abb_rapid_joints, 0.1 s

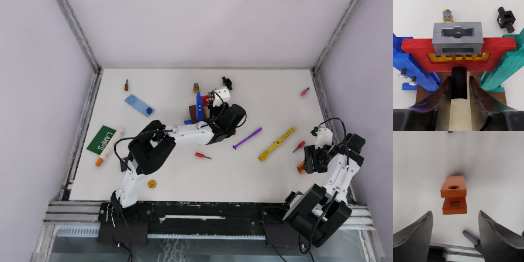R joints -42 59 37 -48 -23 -47, 174 -406 95, 50 8 -87, 17 -99 1, 55. L joints -55 122 85 2 -63 -31, 409 -30 144, 94 21 -26, 21 -98 -1, 18. Camera -185 27 990, 49 1 -87, 1 -100 -1
T_ROB_R: MoveAbsJ [-41.8,59.5,37.5,-48.3,-23.0,-46.9], vmax, fine, tool0;
T_ROB_R: g_MoveTo 54.9;
T_ROB_L: MoveAbsJ [-55.0,121.7,84.7,1.6,-62.7,-30.8], vmax, fine, tool0;
T_ROB_L: g_MoveTo 17.9;

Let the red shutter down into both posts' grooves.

T_ROB_R: g_MoveTo 55.4;
T_ROB_L: MoveAbsJ [-55.1,122.2,83.4,3.6,-62.5,-31.0], vmax, fine, tool0;
T_ROB_L: g_MoveTo 0.0;
